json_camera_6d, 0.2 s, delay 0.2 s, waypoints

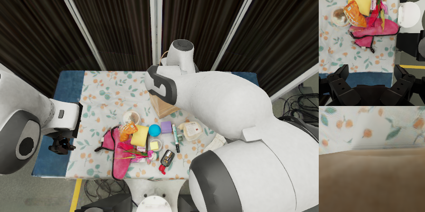R 43 -58 853, -11 44 89, 91 -33 27, 72. L -283 93 574, 3 40 92, 0 92 -40, 85. Camera 873, -1 -39 -92
{"right": {"position": [0.043, -0.058, 0.853], "rotation": [-0.409, -0.837, 0.363, 0.907, -0.326, 0.267], "gripper": 0.072}, "left": {"position": [-0.283, 0.093, 0.574], "rotation": [1.000, -0.008, -0.028, -0.004, 0.918, -0.397], "gripper": 0.085}}

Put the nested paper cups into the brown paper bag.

{"right": {"position": [0.048, -0.085, 0.789], "rotation": [-0.411, -0.838, 0.360, 0.906, -0.329, 0.267], "gripper": 0.072}, "left": {"position": [-0.283, 0.094, 0.574], "rotation": [1.000, -0.008, -0.028, -0.003, 0.918, -0.397], "gripper": 0.085}}
